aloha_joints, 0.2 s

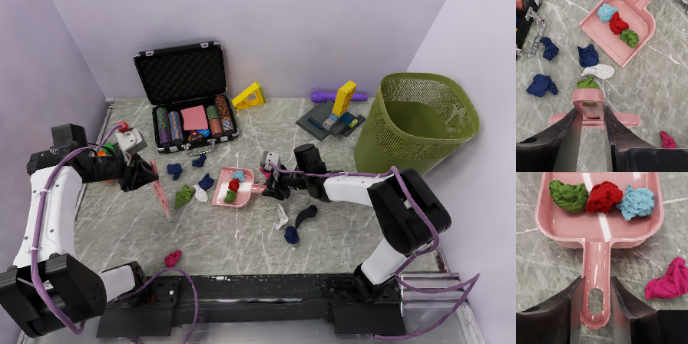R joints 28 97 43 12 -40 -32, 295 -40 61, 20 84 -50, 98 -22 2, 26. L joints 18 70 63 -62 57 64, 262 258 219, 44 -74 -50, -85 -52 3, 22. Camera -124 7 858, 52 -3 -86, -2 -100 2
[0.314, 1.221, 1.091, -1.076, 0.996, 1.114, 0.25, 0.490, 1.699, 0.747, 0.215, -0.706, -0.557, 0.30]

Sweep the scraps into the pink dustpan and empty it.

[0.352, 1.218, 1.060, -0.988, 0.982, 1.065, 0.00, 0.498, 1.714, 0.759, 0.179, -0.747, -0.601, 0.00]
